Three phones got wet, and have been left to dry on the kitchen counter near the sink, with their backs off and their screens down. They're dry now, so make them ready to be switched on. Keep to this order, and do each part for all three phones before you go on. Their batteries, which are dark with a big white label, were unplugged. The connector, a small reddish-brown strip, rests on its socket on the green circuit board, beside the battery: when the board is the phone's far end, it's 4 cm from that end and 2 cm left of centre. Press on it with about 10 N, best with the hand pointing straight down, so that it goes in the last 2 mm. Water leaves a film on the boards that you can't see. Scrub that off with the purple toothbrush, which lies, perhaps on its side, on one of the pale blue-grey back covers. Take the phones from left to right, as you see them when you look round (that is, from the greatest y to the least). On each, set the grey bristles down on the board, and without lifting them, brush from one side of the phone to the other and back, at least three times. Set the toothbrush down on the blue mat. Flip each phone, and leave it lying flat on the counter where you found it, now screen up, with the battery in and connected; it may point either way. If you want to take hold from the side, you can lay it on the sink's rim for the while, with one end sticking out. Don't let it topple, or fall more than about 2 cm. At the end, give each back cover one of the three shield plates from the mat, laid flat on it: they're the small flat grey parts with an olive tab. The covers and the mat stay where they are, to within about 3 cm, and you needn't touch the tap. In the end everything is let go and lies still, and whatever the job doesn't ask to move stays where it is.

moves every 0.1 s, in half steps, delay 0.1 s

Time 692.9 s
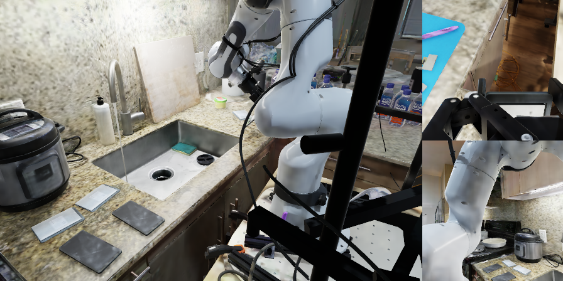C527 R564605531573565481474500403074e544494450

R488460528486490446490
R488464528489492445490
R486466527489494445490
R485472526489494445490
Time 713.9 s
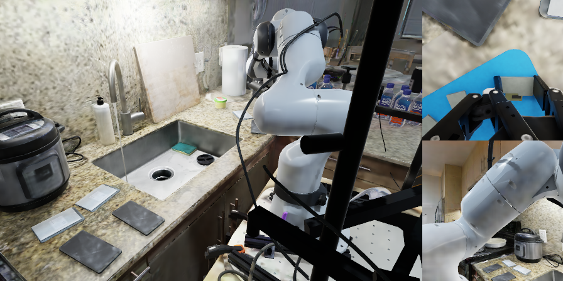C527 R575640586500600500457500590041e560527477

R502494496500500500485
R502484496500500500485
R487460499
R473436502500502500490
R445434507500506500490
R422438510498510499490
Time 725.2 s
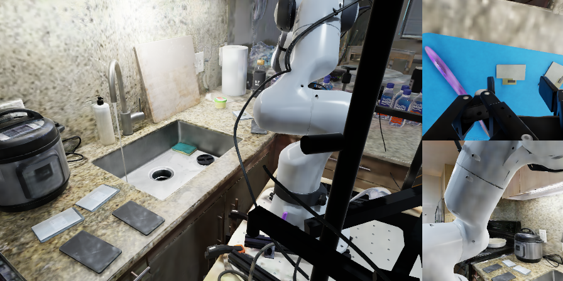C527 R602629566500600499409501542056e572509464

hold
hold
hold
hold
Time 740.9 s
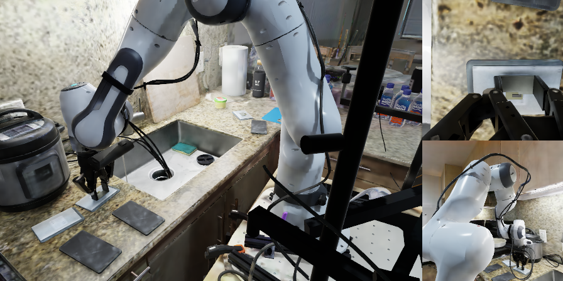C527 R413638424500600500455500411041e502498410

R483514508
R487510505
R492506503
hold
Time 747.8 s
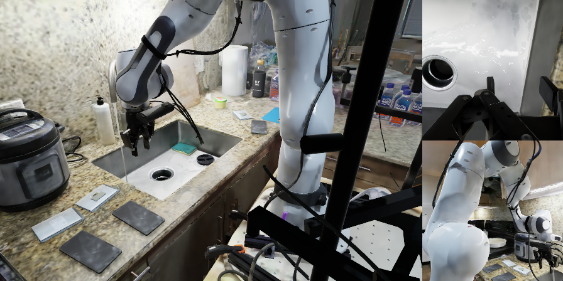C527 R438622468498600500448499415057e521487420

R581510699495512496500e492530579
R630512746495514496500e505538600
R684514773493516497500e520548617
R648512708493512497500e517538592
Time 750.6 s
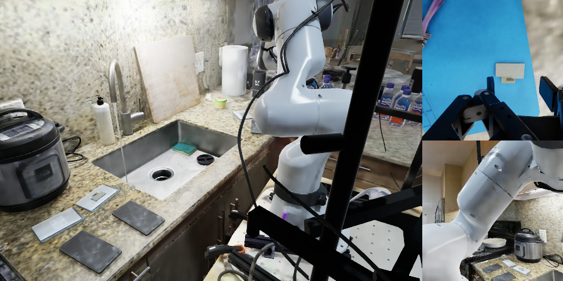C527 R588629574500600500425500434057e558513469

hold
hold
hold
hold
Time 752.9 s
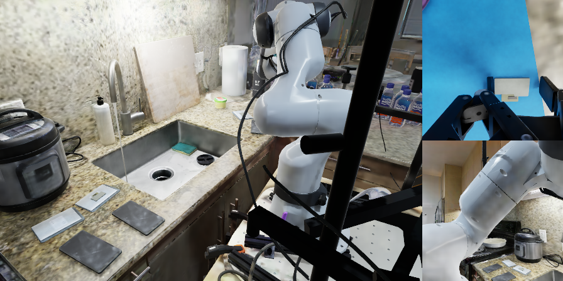C527 R589640572500600497424498435057e558518472

R503506508
R503504508
R502502505
hold
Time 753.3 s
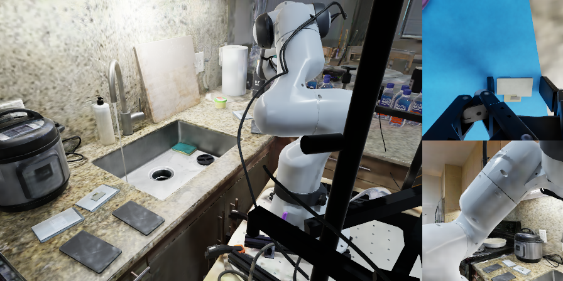C527 R589640573500600499424499435057e559519473

hold
hold
R498500495
R498500495
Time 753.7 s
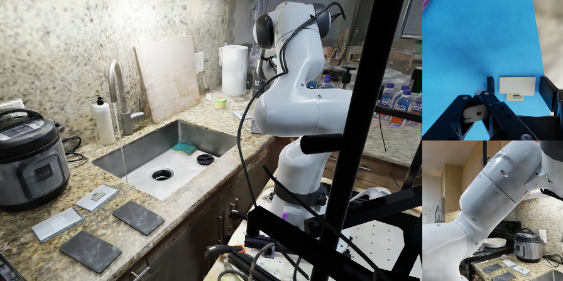C527 R589640574500600500424500435057e559519473

R500500496
R500500496
R500500496
R500500496
R500500496
R500500496
R500500496
R500500496
R500500496
R500500496
R500500496
R500500496
R500500496
R500500496
R500500496
R499500497500500500494
R499498497500500500494
R499498497500500500489
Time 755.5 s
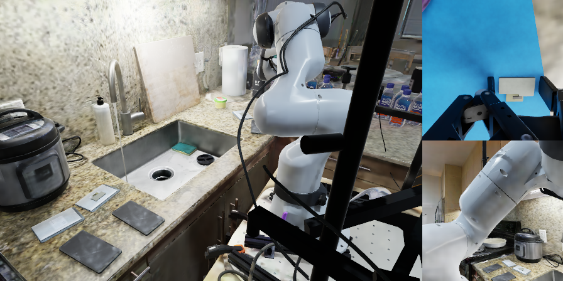C527 R589640574500600500424500435053e559518473

R496500498497500501494
R496500498497500501488
R496502498497500501493
R496502498497500501483
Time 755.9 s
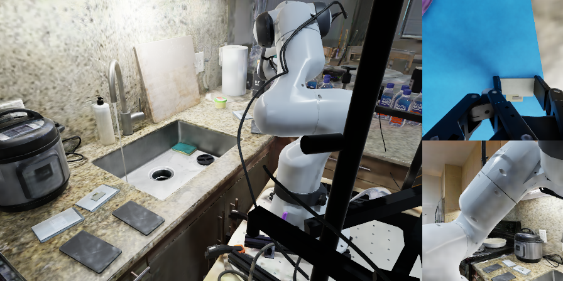C527 R590640573500600500424500435042e559518472

R497502501498500499485
R497488501498500499486
R497476501498500499486
R478462480498510499490
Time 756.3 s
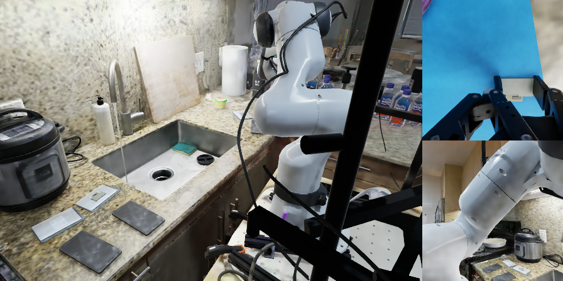C527 R589640573500600500424500435041e559518472

R462450462500520500490
R462450462501522498490
R454454450503528499490
R451460442503534497490
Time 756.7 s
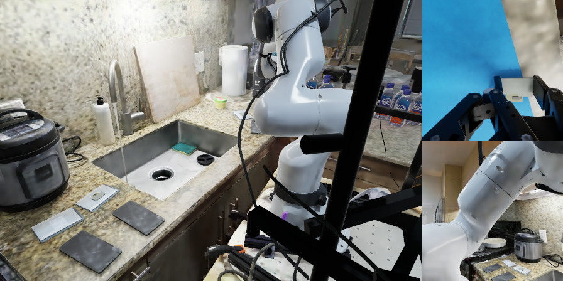C527 R584637569499600498420498441041e556514469

R452470438506538496490
R447472434506540496490
R445474431506542496490
R447472434506540496490
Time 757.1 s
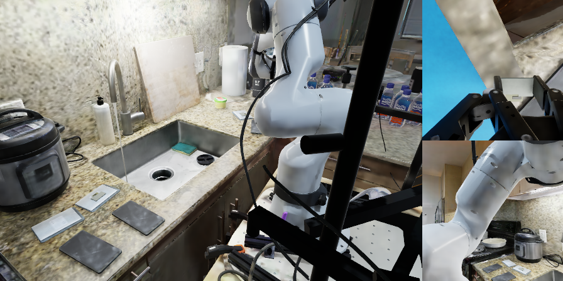C527 R576636559499600497411497455041e552506464

R447470434508540497490
R447470434508542497490
R450470440508540497490
R448468439508540497490
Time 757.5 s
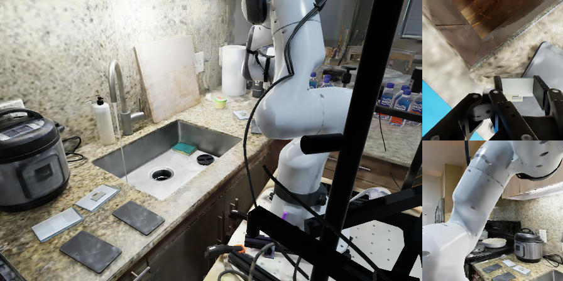C527 R567635548499600496404498472041e547500457

R445466440508540497490
R448464443508538497490
R442438436510528498490
R438414430510518498490
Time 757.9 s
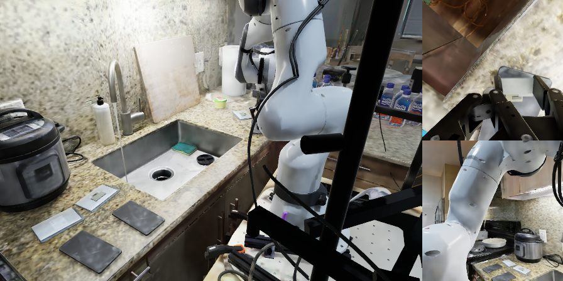C527 R557634537499600496401498489041e544494449

R456418451510510498490
R475434472510506498490
R497456492510504498490
R513472505508504497490
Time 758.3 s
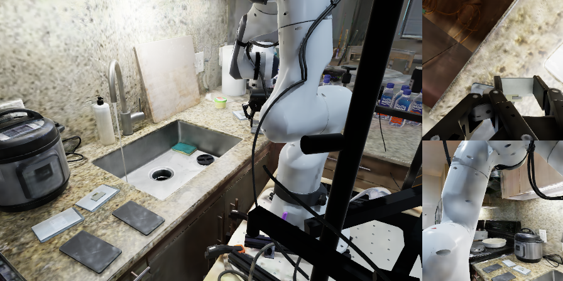C527 R549626529498600497400498494041e545487439

R515482515506504496490
R513484521507504494490
R509484519506502496490
R502486516
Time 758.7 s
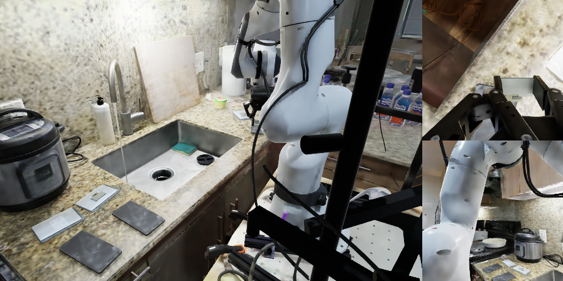C527 R551625528499600498400499495041e546486437

R500490511
R499494506
R500498504
hold
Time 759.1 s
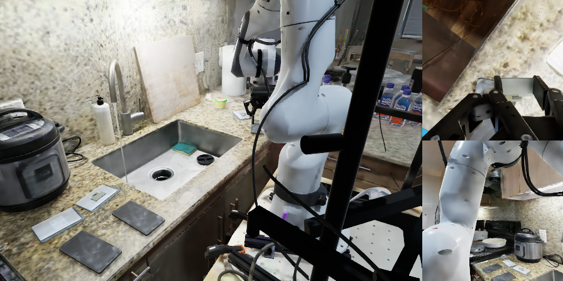C527 R551623530500600500400500495041e546486437

hold
hold
hold
hold
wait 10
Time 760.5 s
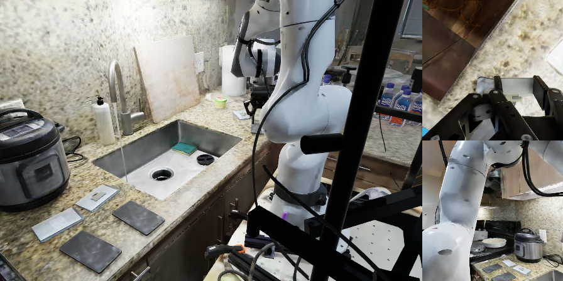C527 R551623530500600500400500495041e545486437

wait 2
R482500501500498500490e496500500
R430502501500492500490e481502498
R350504500501484498490e460506498
R256508486500474496490e432512495
R296508485500480496490e442512497
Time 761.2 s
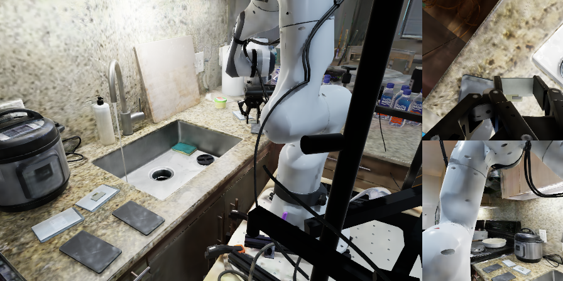C527 R540623530500600500400500490041e543486436

R245512457500474496490e425516492
R201516417500468496490e413520480
R268512428502474496490e431516484
R212514374502468496490e416518469
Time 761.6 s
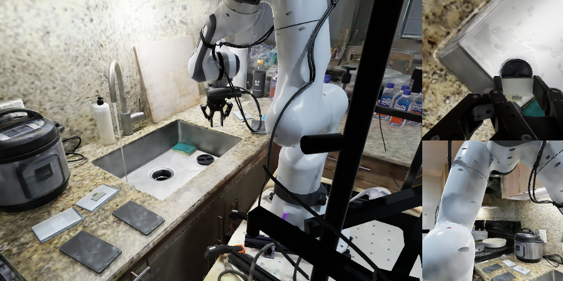C527 R499624522501600500403501475041e532488434

R313510408502478496490e444514478
R260512344501470498490e429518461
R334508384501480498490e450514470
R275510303501472498490e433518448
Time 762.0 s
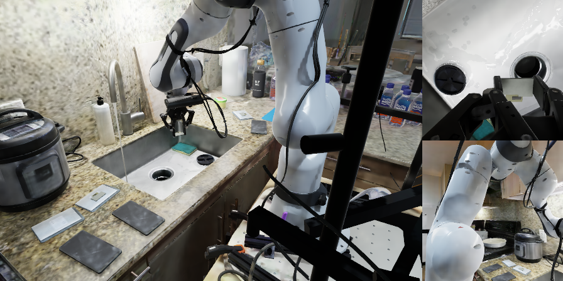C527 R463626503502600500408502461041e522490429

R344508351503480499490e451514462
R303510269502472501490e439518439
R368508331502480501490e458514456
R344508253500472500490e449518435
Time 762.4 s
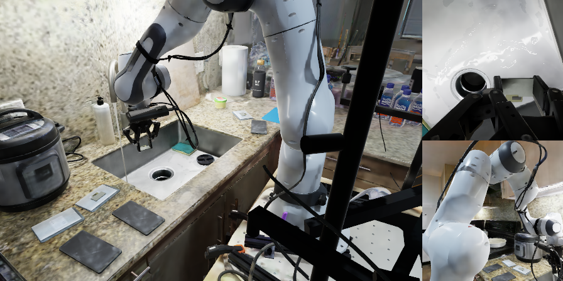C527 R434627474502600501414502449041e514492422

R398506324500482500490e465514455
R386506256500476500490e460516435
R396506213500474500490e461518423
R424506274500480500490e469516439
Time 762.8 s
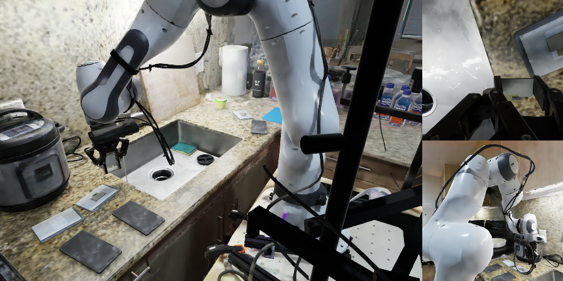C527 R415627439501600501422501438041e508494412

R441506266499480502490e473516436
R464504304499482502490e481514446
R477502354500486500490e486510461
R487502412500492500490e490508476
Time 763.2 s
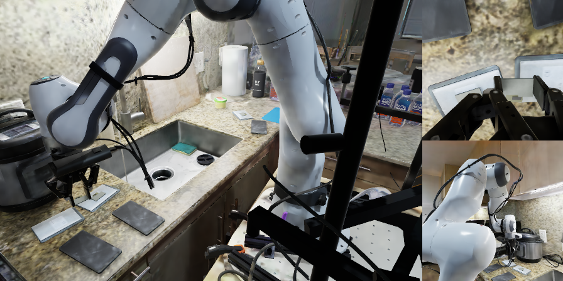C527 R406628402500600500430500429041e504496403

R493500465
R494500498
R497500507
R498500506
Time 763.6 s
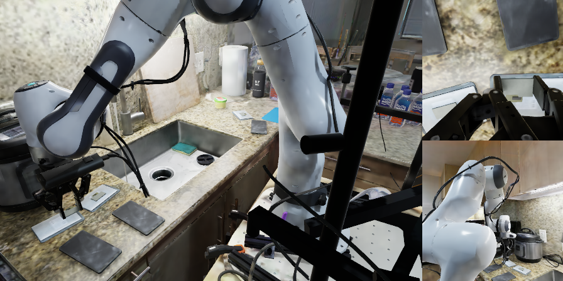C527 R405628394500600500431500427041e503496400

hold
hold
hold
hold
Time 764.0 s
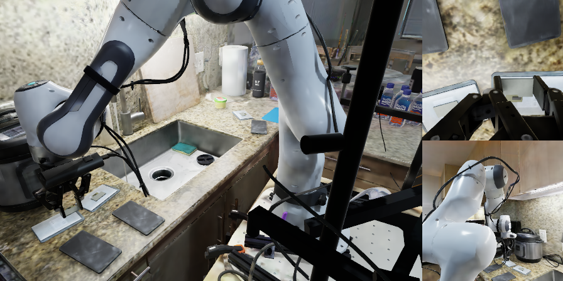C527 R405628395500600500431500427041e503497400

hold
hold
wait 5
R471510501
R449518502
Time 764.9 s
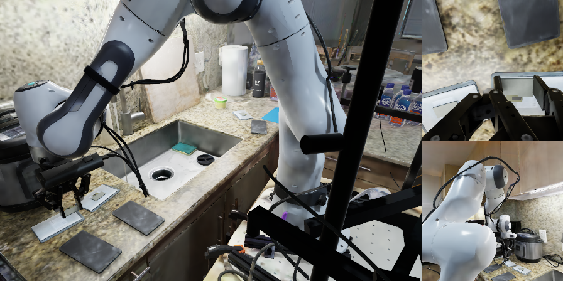C527 R405628395500600500431500427041e502497400

R433524504500498500490
R438526504
R446532503
R456534501
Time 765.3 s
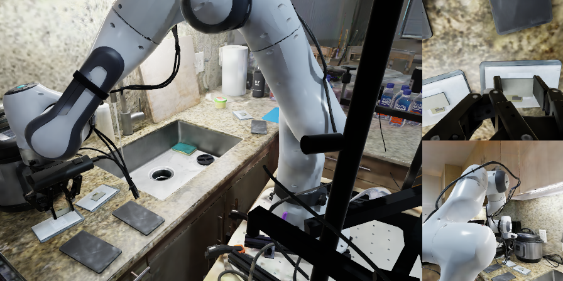C527 R398630395500600500431500428041e498501400

R467530501
R477526499
R485524500
R492516499
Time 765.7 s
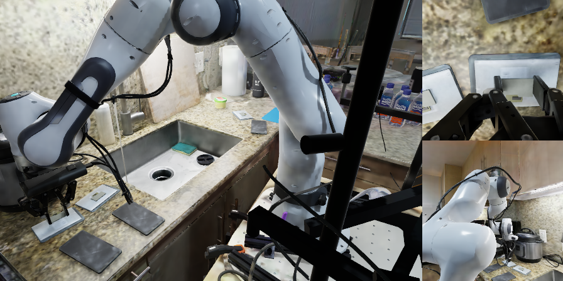C527 R394635396501600500431500428041e494506401

R496512500
R496510498
R498510499
R498512499
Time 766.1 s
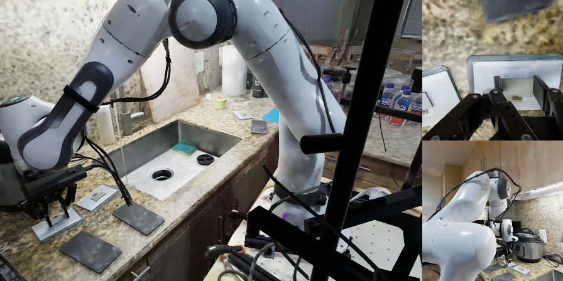C527 R393637396501600500431501428041e493507400

R498514499
R496516498
R496512500
R494508499500496504490
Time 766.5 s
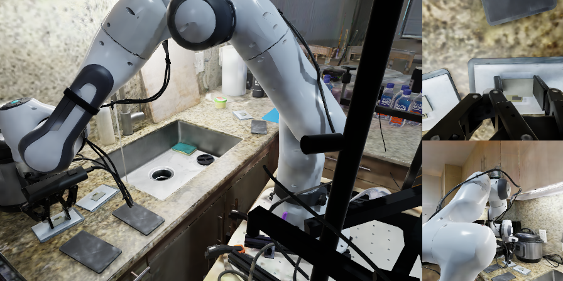C527 R394639396502600500431502428041e492508400

R492504499500496504490
R490502498499496506490
R490502498499496506490
R490502498499496506490
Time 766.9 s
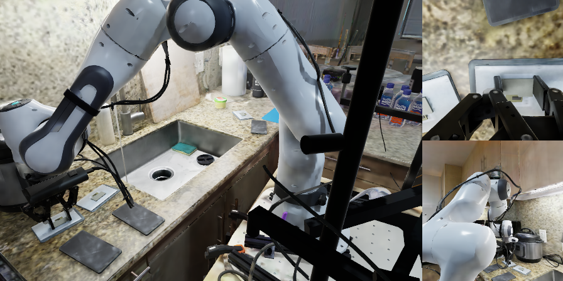C527 R394639396502600500431502428041e492508400

R494502498
hold
hold
R504500500
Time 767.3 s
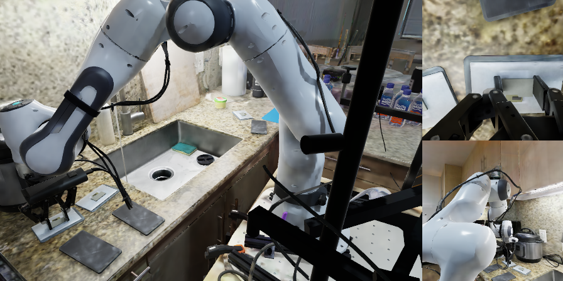C527 R393639396500600500432500427041e492509400

R504500500
R506500501
R504500500
R504498500
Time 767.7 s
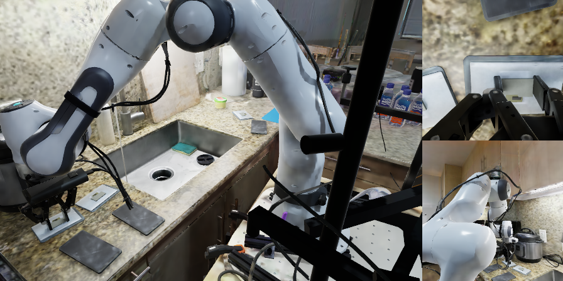C527 R393640396500600500432500426041e492509400

R504498500
R504498500
R504498500
R504498500
R504498500
R504498500
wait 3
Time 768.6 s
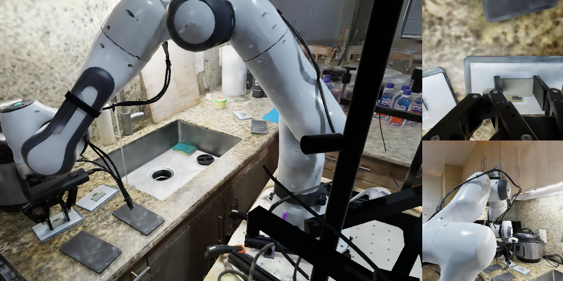C527 R393640395500600500433500426041e492508400

hold
hold
R499498502500502500515
R499498502500502500515
R497498501500502500516
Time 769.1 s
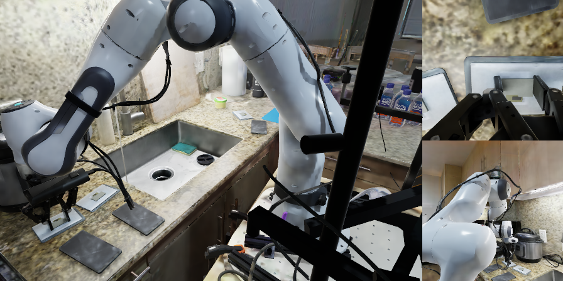C527 R394640395500600500433500426045e492508400

R498498499500500500508
hold
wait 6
R506464501
R513428501
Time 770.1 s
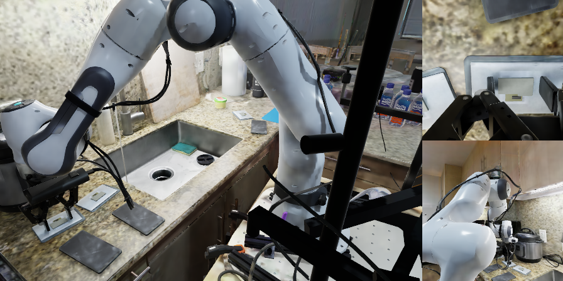C527 R393639395500600500433500426056e493507400

R532400501499500497518
R556384502499500497518
R575380503499500497530
R585384504499500497520
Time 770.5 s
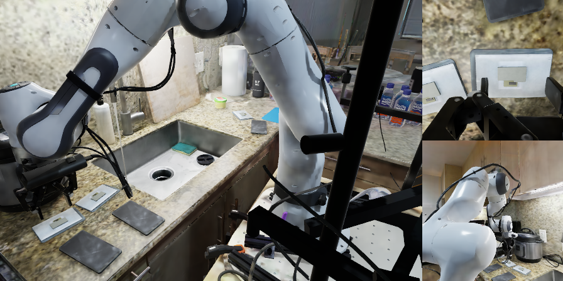C527 R395627396499600500432499427073e498501400

R570420504500498496512
R551454502
R532486503
R519504502
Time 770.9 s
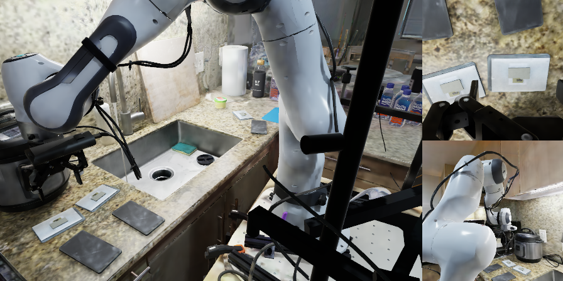C527 R403613396499600500432500427089e508492400

R513510501
R506506501
hold
R496498500
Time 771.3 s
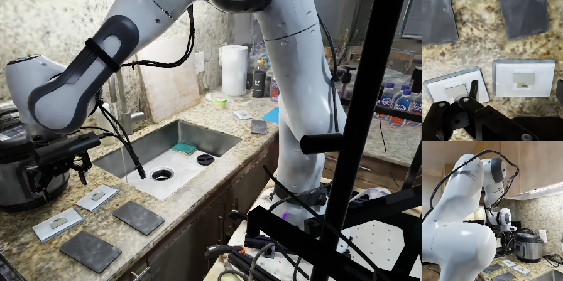C527 R405615396501600500432501426089e509492401

R496498500
R496498500
R496498500
R496498500
